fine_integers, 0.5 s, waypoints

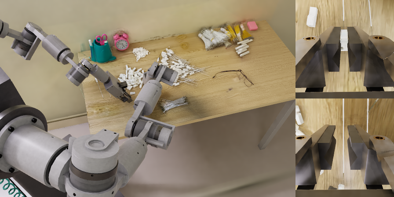R 565 -11 34, 20 30 -93, -35 -86 -36, 14. L 476 35 31, 42 -16 -89, -38 -93 -1, 7. Camera -33 -652 1188, 40 43 -81, 73 -68 0
56525,-1099,3399,-27338,5532,-1943,1379,47630,3513,3050,29213,-5750,7019,730

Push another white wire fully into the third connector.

56514,-816,3199,-27242,5481,-2041,1568,47788,3095,3050,29152,-5780,7169,0
